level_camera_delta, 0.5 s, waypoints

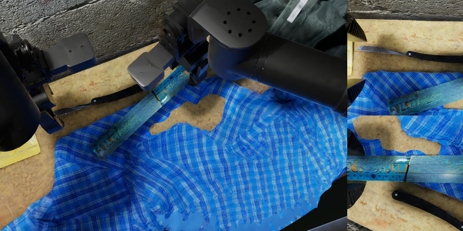R 23 821 353, 0 100 0, -71 0 71, 45. L -233 769 251, 3 100 3, 42 2 -91, 59. Camera 865, 0 95 30, 100 0 0

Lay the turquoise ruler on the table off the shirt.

R487517552500557501455 L500500500500500500501
